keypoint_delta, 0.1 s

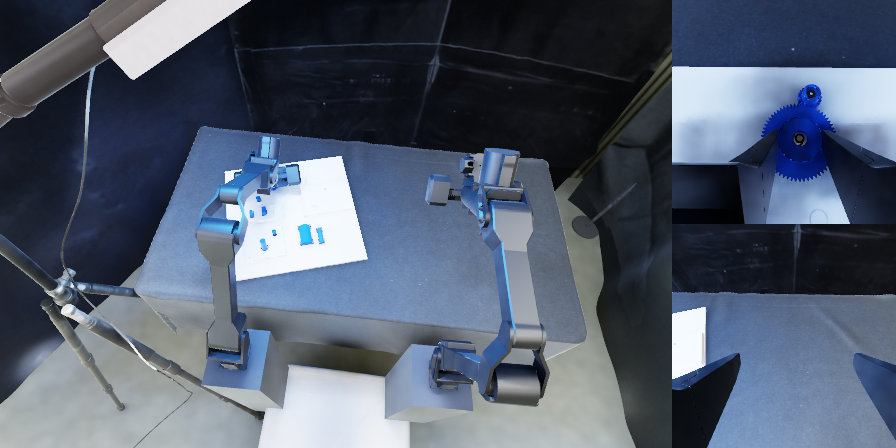R 296 667 502, 5 64 76, 100 2 -8, 86. L -191 914 704, -11 81 58, 98 0 19, 29. Camera 952, 1 86 51, 100 -2 0

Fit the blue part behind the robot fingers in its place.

R500500500500500500500500500 L500506500471501495529501505
